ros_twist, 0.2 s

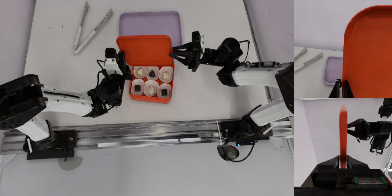R 248 -97 236, 16 98 6, -99 16 2, 13. L 269 86 205, 99 -17 -2, -16 -97 18, 2. Camera -151 18 890, 34 -2 -94, -6 -100 0

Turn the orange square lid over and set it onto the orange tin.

right_twist: {linear: {x: -0.003, y: -0.004, z: -0.004}, angular: {x: -0.03, y: 0.02, z: 0.00}}
right_gripper: {position: 0.000}
left_twist: {linear: {x: 0.000, y: 0.000, z: 0.000}, angular: {x: 0.00, y: 0.00, z: 0.00}}
left_gripper: {position: 0.000}
